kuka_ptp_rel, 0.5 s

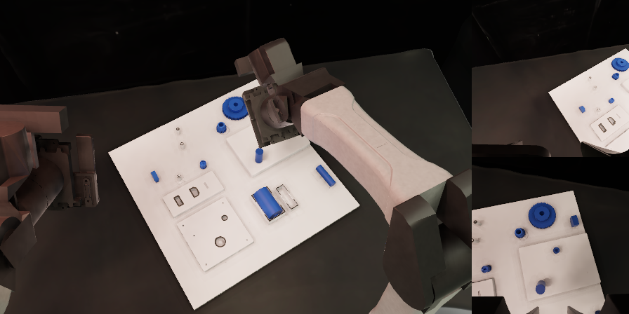R joints 13 100 83 -44 5 5, 390 -173 119, 50 2 -87, 10 -99 3, 35. L joints -14 71 72 -39 -1 2, 334 174 232, 77 -16 -62, -24 -97 -5, 72. Camera -4 -3 809, 47 -12 -87, -25 -97 0

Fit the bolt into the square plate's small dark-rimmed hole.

R: PTP_REL {A1 -0.18, A2 3.23, A3 -1.81, A4 2.43, A5 -1.72, A6 -2.12}
R: GRIP(34.1)
L: PTP_REL {A1 8.73, A2 3.96, A3 0.31, A4 -1.23, A5 0.59, A6 -0.76}
L: GRIP(72.0)
